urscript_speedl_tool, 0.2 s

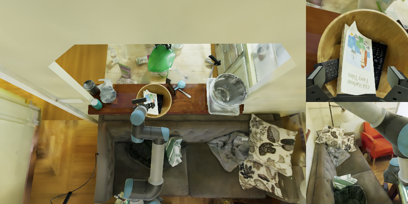R -54 1257 328, 12 86 50, 97 -21 12, 85. Camera 2268, 0 96 27, 100 0 0

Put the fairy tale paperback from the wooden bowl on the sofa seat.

speedl(in_tool([0.003, 0.000, 0.016, 0.00, -0.02, 0.00]), a=5)
rq_move(0)
